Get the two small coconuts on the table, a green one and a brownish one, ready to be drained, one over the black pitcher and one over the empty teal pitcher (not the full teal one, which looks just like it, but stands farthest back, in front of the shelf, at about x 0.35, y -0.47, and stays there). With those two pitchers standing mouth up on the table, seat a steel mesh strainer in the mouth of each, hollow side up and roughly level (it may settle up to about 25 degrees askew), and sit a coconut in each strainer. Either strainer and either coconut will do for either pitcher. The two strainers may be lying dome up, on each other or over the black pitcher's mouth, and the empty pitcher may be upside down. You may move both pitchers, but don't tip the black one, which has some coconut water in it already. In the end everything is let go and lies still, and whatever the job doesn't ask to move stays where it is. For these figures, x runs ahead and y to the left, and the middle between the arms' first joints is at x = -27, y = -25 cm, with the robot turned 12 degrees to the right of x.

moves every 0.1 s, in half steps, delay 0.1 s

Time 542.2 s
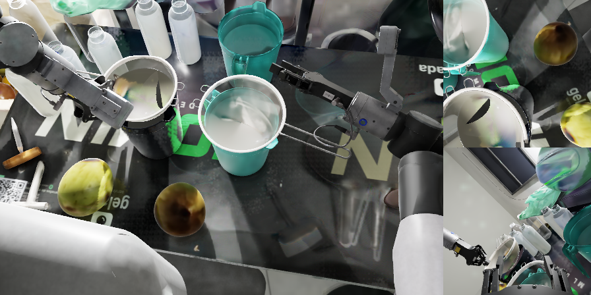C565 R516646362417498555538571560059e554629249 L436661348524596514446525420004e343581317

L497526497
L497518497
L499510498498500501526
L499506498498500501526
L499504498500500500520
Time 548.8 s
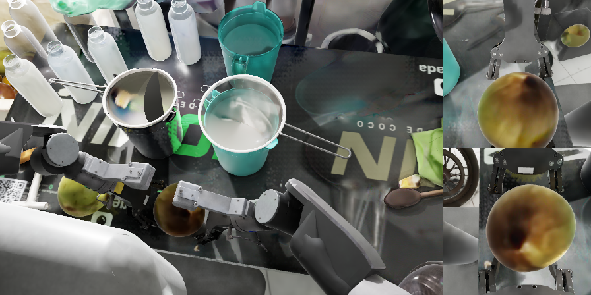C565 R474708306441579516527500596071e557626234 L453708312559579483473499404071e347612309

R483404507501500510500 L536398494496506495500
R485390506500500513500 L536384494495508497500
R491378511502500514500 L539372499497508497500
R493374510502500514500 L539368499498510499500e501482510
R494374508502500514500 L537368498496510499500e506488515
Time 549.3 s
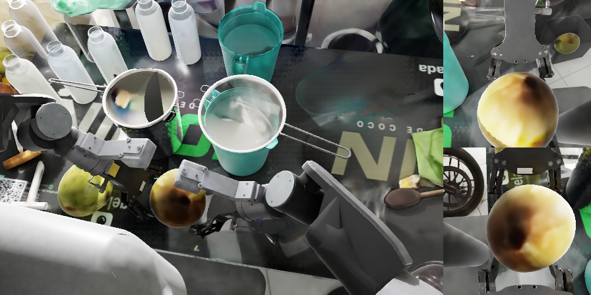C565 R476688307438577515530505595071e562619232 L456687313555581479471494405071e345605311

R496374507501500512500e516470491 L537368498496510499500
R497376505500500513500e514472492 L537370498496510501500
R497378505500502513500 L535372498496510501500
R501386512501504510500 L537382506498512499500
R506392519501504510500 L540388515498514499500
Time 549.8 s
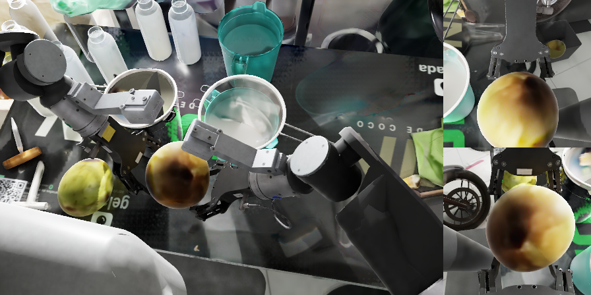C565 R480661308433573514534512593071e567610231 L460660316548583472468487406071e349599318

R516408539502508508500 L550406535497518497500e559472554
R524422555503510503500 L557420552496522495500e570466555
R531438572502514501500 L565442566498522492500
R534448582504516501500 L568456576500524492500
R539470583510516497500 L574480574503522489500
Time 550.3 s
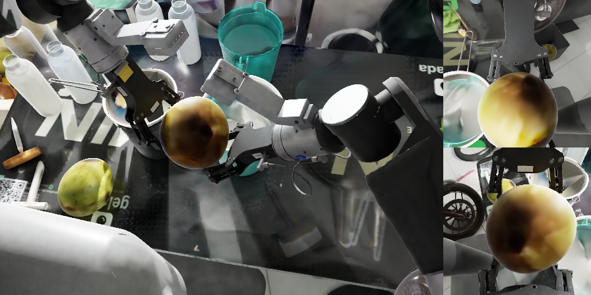C565 R489646320435574520545515588071e568608236 L470643331544582464455485412071e363592329

R542486581510514493500 L578496569504522486500
R542506573512512490500 L579518558504520484500e583490526
R544516573514510490500 L580528554505518480500e581496520
R529518558512506492500 L567528537503514482500
R517516545511502495500 L554526522502512487500
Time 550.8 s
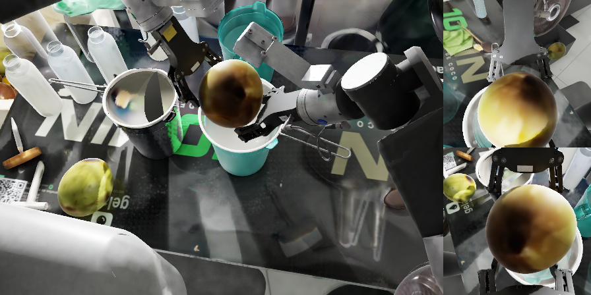C565 R504649338448578534558503582071e567610242 L486648352548580463442497418071e382590336

R501510527508500498500 L538516501500508492500
R491502513 L527508486496506495500
R485492506505496503500 L519498480496506495500e511488503
R483486505505496503500 L519492478496506495500e509486504
R481484506506496505500 L517486478497506497500
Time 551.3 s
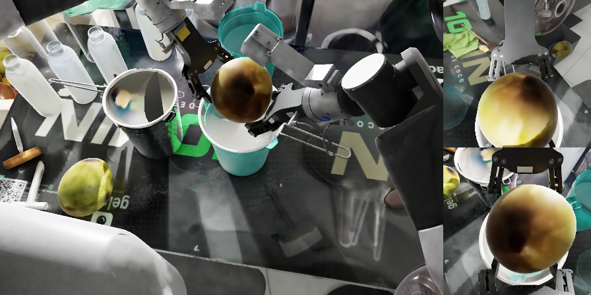C565 R508654343452580536560500580071e567611244 L490653356550578463441500419071e388591337

R481482506506496505500 L517484478497506497500
R482482503506496505500 L516484477496506495500
R482484503506496505500 L516484477496506495500
R482484503506496505500 L516484477496506495500
R482484503505496503500 L516484477496506495500
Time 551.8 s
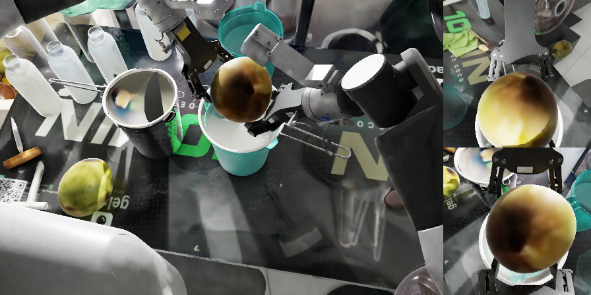C565 R507654343451579537560500580071e566611244 L490653356550579463441500420071e388590337

R482482503505496503500 L516484477496506495500
R482482503505496503500 L517484478496506495500
R483484505506496505500 L517484478496506495500
R483484505504496505500 L519484478496504495500
R482484503504496505500 L518486476498504494500
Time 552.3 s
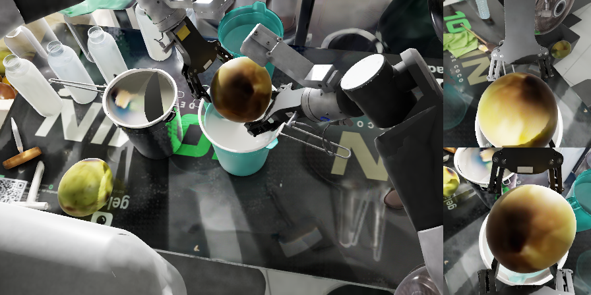C565 R507654343452579537560500580071e566611244 L490653356550579463440500420071e388590337

R482484503505496503500 L518486476498506494500
R482484503505496503500 L516486477497506497500
R482484503505496503500 L516486477497506497500
R482484503506494505500 L518486476496506495500
R482484503506494505500 L518484476496506495500
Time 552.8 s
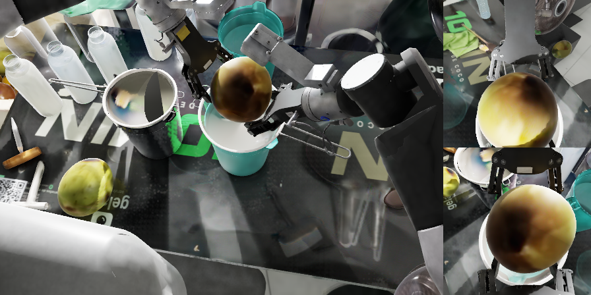C565 R507654343452579537560500580071e566612244 L490653356550579464441500419071e388591337

R482492501503496503500 L516494475496506495500
R479502500 L516504475496506495500
R477520500503496503500 L513522473496506495500
R477534500503496503500 L511534474496506495500
R479534498503496503500 L511536474496506495500e510508499
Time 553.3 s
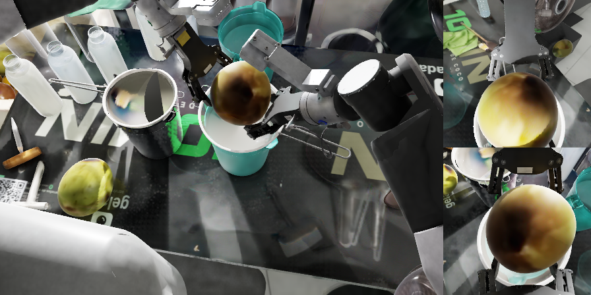C565 R507658343452580537560499580071e566612244 L490657356550578464441501419071e388592337

R483530499503496503500 L514530477497506497500e513502500
R486518502504496505500 L511518482
R490510503503498503500 L511508486497502497500
R492502500 L507502490
R493500498 L504498491498502499500
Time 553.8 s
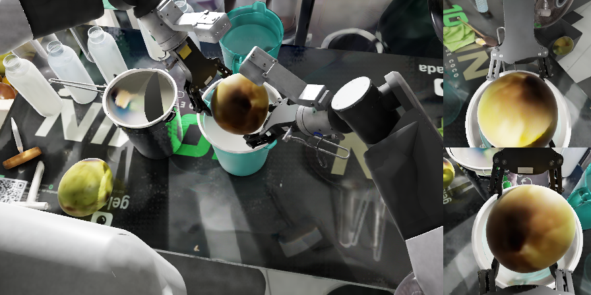C565 R507665342452580536559499581071e565614242 L489665356550578463440501420071e389594336

R498498499501500502500 L501496496e505486503
R501498496 L498498499e503482503
R503498495 L495498504501500502500
R507498496500500500500 L493498506
R510490493 L488490510
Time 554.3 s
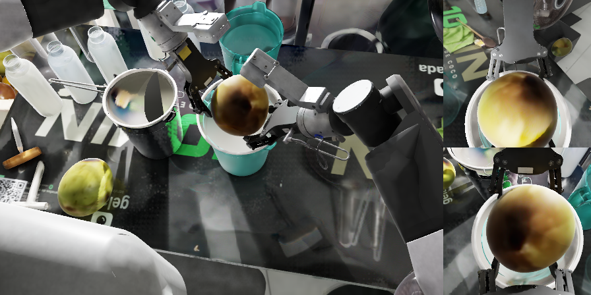C565 R507665342451579537559499581070e565614241 L489665355551577462440500420071e390592337

R514486490 L485482513
R512488492 L486480515
R508492491 L491484513
R500496492 L493492506e499482502
R498500494 L495496504e501484502
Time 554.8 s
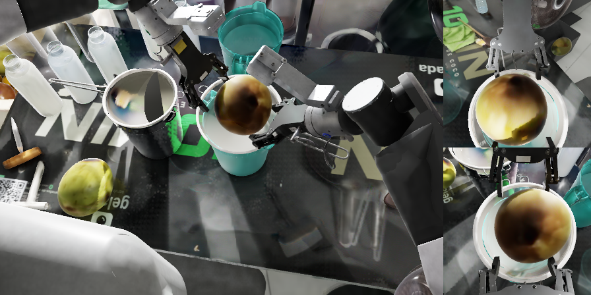C565 R510662341451579537560499580070e566612240 L487662357551578462440500420070e389590337

R497500497 L495500504
hold
L496502501
L496502501
L496502501
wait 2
R502494499 L496494501
R503490497 L495488504
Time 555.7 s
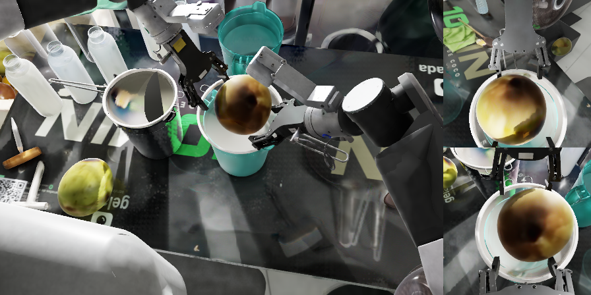C565 R509662340451579537559499581070e567611240 L487662357550578462440500420070e388588337

R510472491 L484472509
R514460483498498499500 L478454511
R501448468498490499500 L452444506499500496500
R483440457498484501500 L432444497498500494500
R450440442494474502500 L405456482496498493500
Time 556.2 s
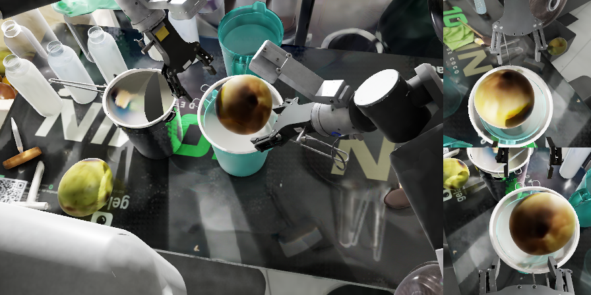C565 R509654334449580532555502583070e568607238 L478655358550578462440499420070e380585336

R424446432492466500500 L391464467493500492500
R404464442494466502500 L379480464493498492500
R395480453495468506500 L378488467495496491500
R385508469498476507500 L374504474496496493500
R381530485500484506500e473548558 L372516483496494493500
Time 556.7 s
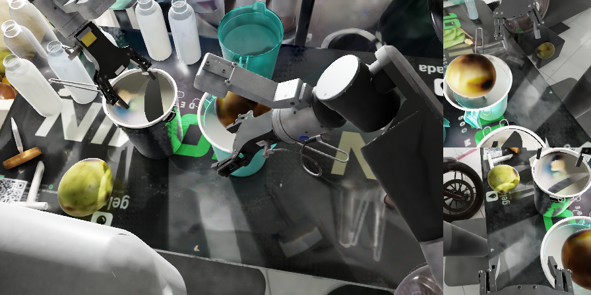C565 R488646320441580512532509594070e567608245 L448650352555573459442498419070e354582325

R374548491500488508500e462558557 L371526487494490493500
R376556494500490508500 L372530489494490493500
R374560495501494510500 L380540483496488493500
R375566493501496510500 L387548477498486492500
R378572490505502511500 L400562458498486494500
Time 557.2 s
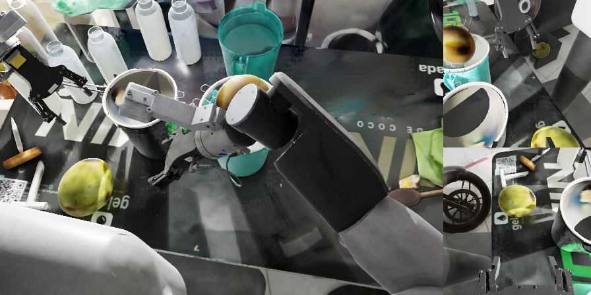C565 R458659319435576509525509596070e556624256 L417658348562568461448499415070e337584309

R380576489510508512500 L412574447496486495500
R385582483511514516500 L424582432496486495500
R389584482511518516500 L428588431499486496500
R411580482506516513500 L447578440497490497500
R427568484505510511500 L463568452497492497500
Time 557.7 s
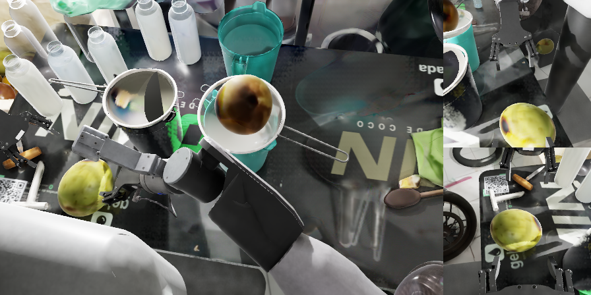C565 R431677320430567526535500594070e539641251 L396677334569565468458500409070e329585296

R458548493504506505500 L486546473
R477532492 L497532484
R494514500 L508512498
R498506499 L504502501
L505498503
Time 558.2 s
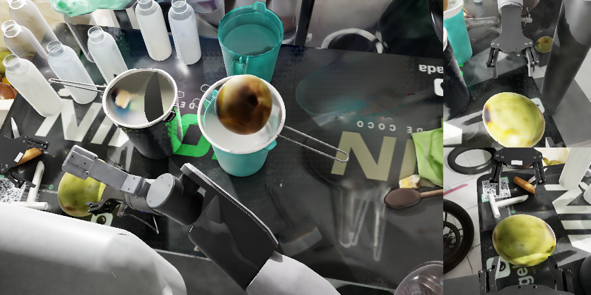C565 R423686318429563530539500592070e532645246 L392686329571564469460500408070e329587295

L505498503
L505498503
L505498503
L505498503
L503498503
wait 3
R500516500 L500516500
R500534500 L499532498
R499562496 L498562492
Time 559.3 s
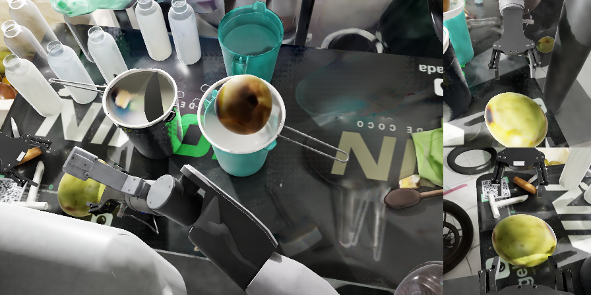C565 R423688318429563531539499592070e532646246 L393688329571563470461501408070e330588297

R499580496 L497582490
R497584497 L500584485
R496576499 L502578487
R490554503 L507556488
R487538504 L511540486e511530503
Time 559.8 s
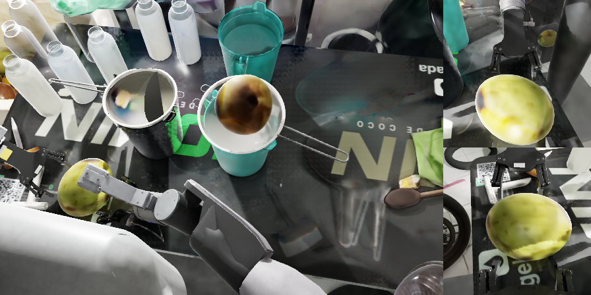C565 R422705318429563530539499592070e528647246 L394705328571563470461501408070e336597304

R485518506 L511522488e505520496
R488506508 L512512492
R488498510 L512504490498500499500
R488494508 L514498490
R488490503501500504500 L514498490
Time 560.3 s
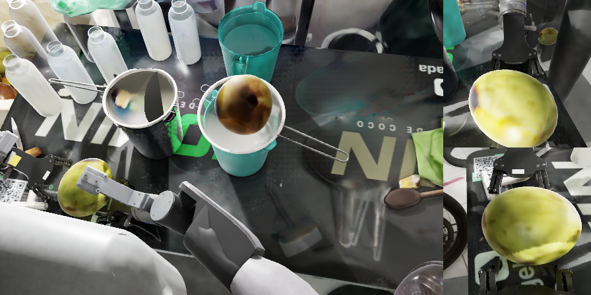C565 R420710319429564530539500592070e525648247 L396709327571564470461500408071e338600305

R488488501 L516496489
R488488501 L514496490
R488488501 L512496492
R488488501 L512496492
R487488500 L512496492
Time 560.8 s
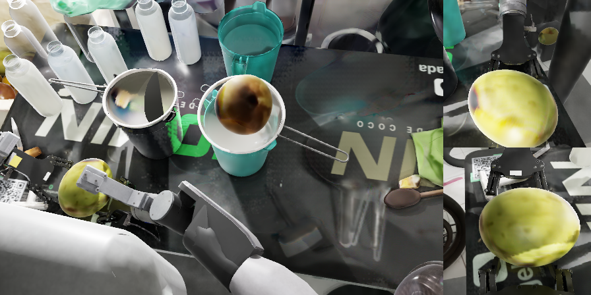C565 R419710320430564531540500592070e525648247 L396710327571564471462500408071e338600305

R489488499 L512496492
R489488499 L512496492
R489488499 L512496492
R489488499 L512496492
R484484501 L517492493500504494500
R480480502504498505500 L523488493500504494500
R478468502504498507500 L525480493500502494500
R474458503505498509500 L527470494498502494500
R481432506503498510500 L530446495498502492500
R485412506502498508500 L535426500500504492500
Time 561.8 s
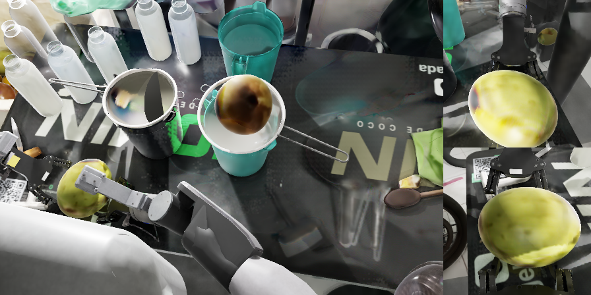C565 R419708319430564530540500592070e525648247 L396707326570564470462499408071e336598303

R495386510502498508500 L543402504498504492500
R501372512500500508500 L545388506498504494500
R506362513501500510500 L550378508498504494500
R508358512501500510500 L550374506496504495500
R511358516503500510500 L550372508496504493500
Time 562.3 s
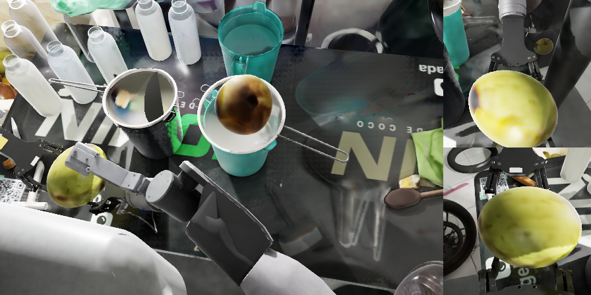C565 R423687320430565528541505591070e530646248 L401685327569564466460494408071e330588296

R511358516502500508500e499498519 L548374509496506493500
R514366521502500508500e498496530 L550380515498506494500
R516370527503500510500 L551384518499504496500
R525382543504498507500 L558394535500504494500
R531390558506496507500 L564404548500504494500
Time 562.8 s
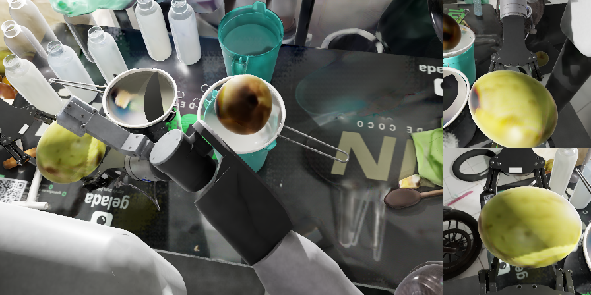C565 R431661324429565526543510590071e533644254 L408659331568563463460490409071e328583292

R538404572507496504500 L568416562503504495500e523516550
R539414578507496504500 L571424567503502495500e529520558
R544438579509494504500 L576448568504500493500
R546458580511492503500 L580468568504500493500
R548488580513490500500 L582494568508500491500
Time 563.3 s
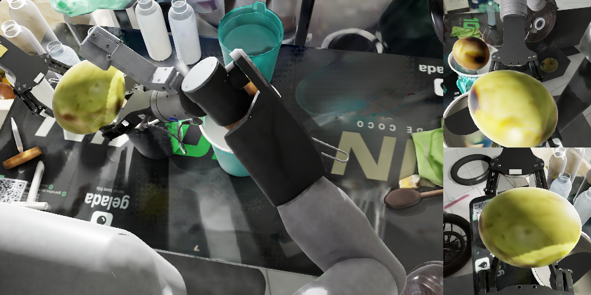C565 R444646342428564527541508591071e539635268 L421645349569564465461492408071e334586303

R548510578515490500500 L584514565510498491500
R536522558511490501500 L572528548508500491500
R522524541509492502500 L561530532506502492500
R504514522507494502500 L543518512502504493500
R492502507503494503500 L533508499500504494500
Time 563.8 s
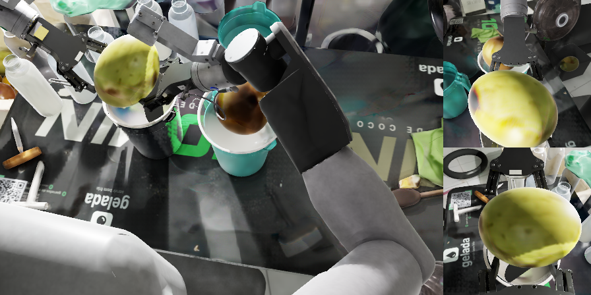C565 R456653358429564529538500593071e544629272 L433652364572564473465500406071e343590315

R485490498504494505500 L525496493501504496500
R482484495504494505500 L522490489501504496500e506492507
R480482495504494505500 L522488489501504496500
R480480495504496505500 L522486489500504494500
R480480495504496505500 L522484489500506494500
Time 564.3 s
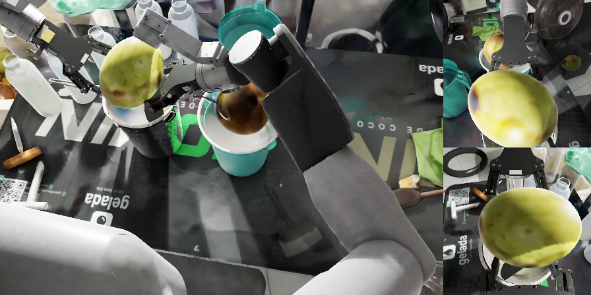C565 R457655359429564529537500593071e544629272 L434654365572565473465500406071e344590316

R480478495504496505500 L522484489500506494500
R480478495504494505500 L522484489498504494500
R480478495504494505500 L521484488498504494500
R480478495504496505500 L521484488498504494500
R480478495504496505500 L520484490500504494500
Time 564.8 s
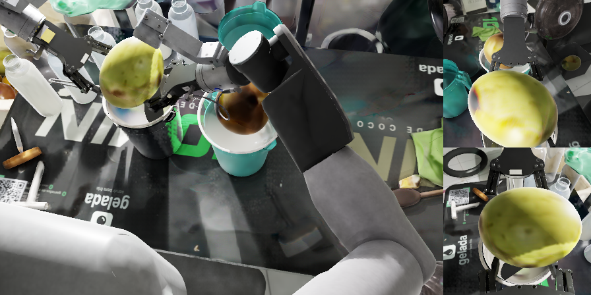C565 R457655359429564529537500593071e544629273 L434654365572564473465500406071e344590316

R480478495504496505500 L520484490500504494500
R480482495502496499500 L520490490499504490500
R480486497501494496500 L520498490498504486500
R477494500500494492500 L517514493494504481500
R477502500499496488500 L517526495494504479500
R479510500500496492500 L517530493496504485500
R481512499 L517526493497502490500
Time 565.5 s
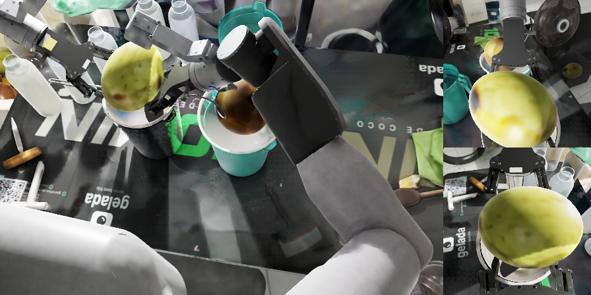C565 R457659359435571527537499593071e543627276 L434659365578556472465502406071e346594317

R485508500 L515518494
R487506500502496501500 L511512495497502497500
R491498498 L510504497e509490510
R496494499501500502500 L506498498499502498500e505486509
R498490501 L503494503
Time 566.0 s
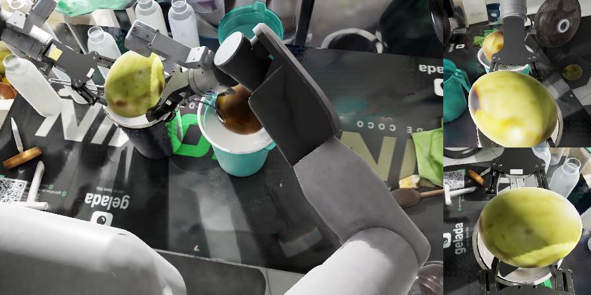C565 R457663359436573526536499593071e543627276 L434665365579554471465500406071e348596318

R502492501 L501492504502500499500
R507490502 L497492505
R507488502502500499500 L495492506
R511482503 L493484504
R510476497 L488480508
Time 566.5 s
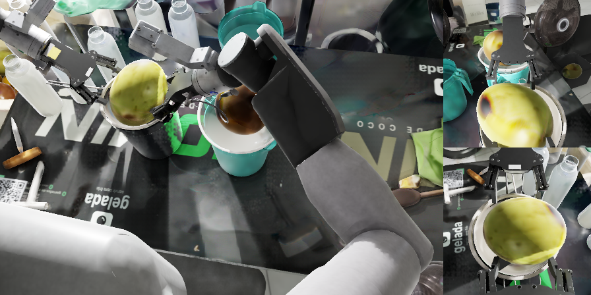C565 R459663359437573526537498593071e544627275 L433664366579554471465501406071e348595319

R507478496 L487482506
R508484500 L491486505e496478501
R506490500 L495492504e499482502
R502492501 L496498501
R502494501
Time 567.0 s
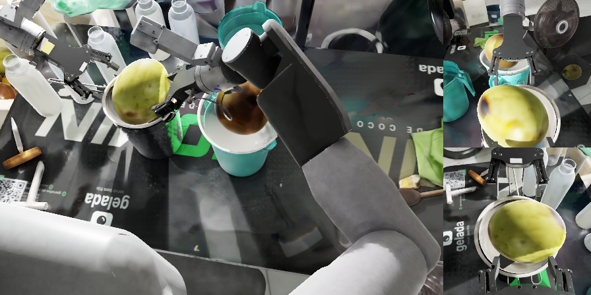C565 R460660358436572526536498593070e545626275 L431661366579554471465501406071e347592319

R502494501
R501494502
R501494502
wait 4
R504494499 L496494501
R506488498 L494488502
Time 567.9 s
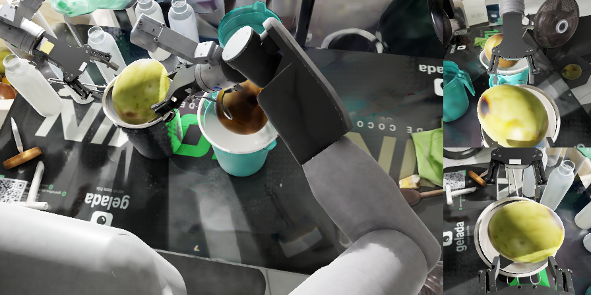C565 R460659358436572526536498593070e546626275 L431661366579554471465501406071e347592319

R514470498 L483470507
R520454496 L476456509500502500500
R528434496 L461436517
R532422495 L452426520
R529428498 L450428523
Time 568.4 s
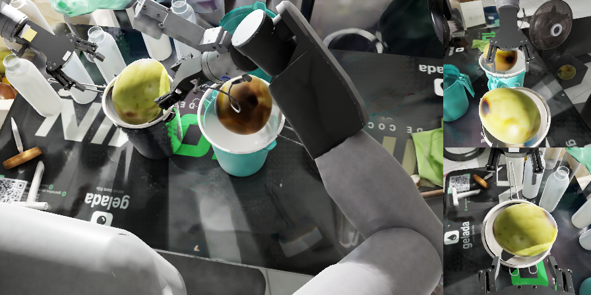C565 R464649357436572525536499593070e549622275 L425651367578554469463500407071e345587317

R525440499 L453440518
R514464498 L464460513502498506500
R509480502 L472474510502498508500
R502494499 L489484505
Re506490500 L498496501
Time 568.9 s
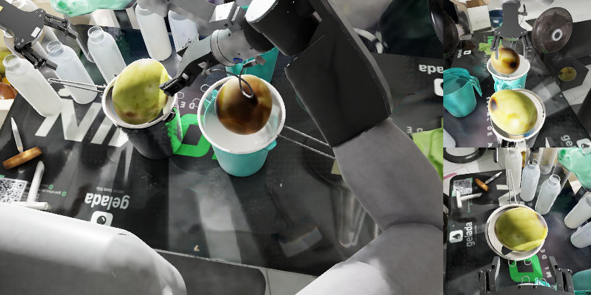C565 R468638356436572526536498593070e552617276 L417640371579555472465501406071e346571318

Re506490500 Le495506497
Le494510495
Le493510496
Le493510496
Le493510496
